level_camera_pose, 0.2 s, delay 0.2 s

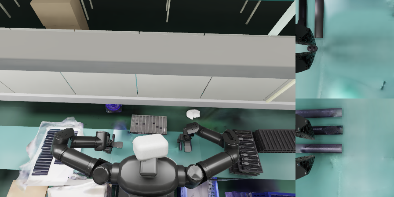R 315 1392 389, 0 100 -1, -100 0 3, 33. L -310 1395 321, -1 100 0, -3 0 -100, 12. Camera 1436, 1 85 52, 100 -1 0
R579848347500600499400500503033 L423849330499600500497500400012

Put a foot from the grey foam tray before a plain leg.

R579848348500600501400500503034 L423849330500600500497500400000
